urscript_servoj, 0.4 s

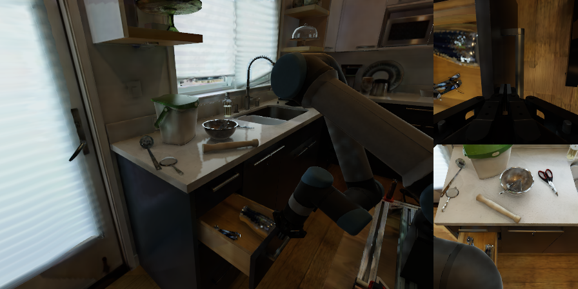R joints -193 -27 145 -225 -86 78, 388 67 -195, 30 0 -95, -95 0 -30, 1. Camera 156 657 393, 63 -68 -36, -74 -67 -2
servoj([-3.3628, -0.4701, 2.5290, -3.9338, -1.5013, 1.3613])
rq_move(252)

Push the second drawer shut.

servoj([-3.3211, -0.3722, 2.2572, -4.0813, -1.4668, 1.4250])
rq_move(255)
